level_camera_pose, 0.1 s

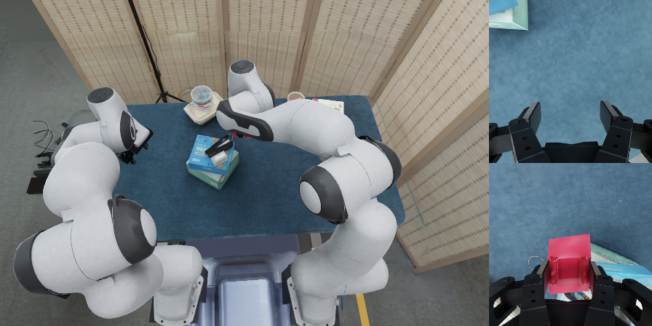R -5 944 635, -1 100 0, -13 0 -99, 40. L -384 933 518, 0 100 0, -47 0 -88, 62. Camera 1168, 1 89 46, 100 -1 0
R499736409499600500487500401040 L404733379500600500453500412062

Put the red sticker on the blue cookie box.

R488732409499600500475500403000
